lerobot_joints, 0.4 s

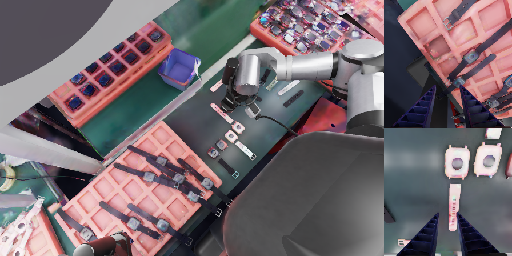R joints -37 -71 48 -101 -67 69 126, 336 -330 41, -1 1 -100, -4 100 1, 32. L joints -16 66 -12 -144 73 105 -32, 207 249 167, 0 0 -100, 87 -49 -1, 44. Camera 176 39 862, 24 -23 -94, -70 -71 0
{"right_j1.pos": -36.6, "right_j2.pos": -70.7, "right_j3.pos": 48.2, "right_j4.pos": -100.8, "right_j5.pos": -67.3, "right_j6.pos": 68.5, "right_j7.pos": 125.6, "right_grip.pos": 31, "left_j1.pos": -16.1, "left_j2.pos": 65.8, "left_j3.pos": -12.2, "left_j4.pos": -143.5, "left_j5.pos": 72.7, "left_j6.pos": 105.2, "left_j7.pos": -32.1, "left_grip.pos": 42}

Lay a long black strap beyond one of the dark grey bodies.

{"right_j1.pos": -32.4, "right_j2.pos": -76.5, "right_j3.pos": 45.8, "right_j4.pos": -90.3, "right_j5.pos": -77.2, "right_j6.pos": 63.1, "right_j7.pos": 103.4, "right_grip.pos": 32, "left_j1.pos": -16.1, "left_j2.pos": 65.8, "left_j3.pos": -12.2, "left_j4.pos": -143.5, "left_j5.pos": 72.7, "left_j6.pos": 105.2, "left_j7.pos": -32.1, "left_grip.pos": 42}
